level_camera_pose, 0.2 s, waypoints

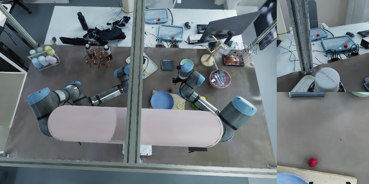R 351 1429 616, 0 100 -1, 100 0 -4, 58. L 4 1376 873, 30 57 77, 93 0 -36, 62. Camera 1608, -1 94 35, 100 1 0
R588857404500600499600500496058 L501844468530557577593500464062

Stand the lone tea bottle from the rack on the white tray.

L520852471533557575592500460022
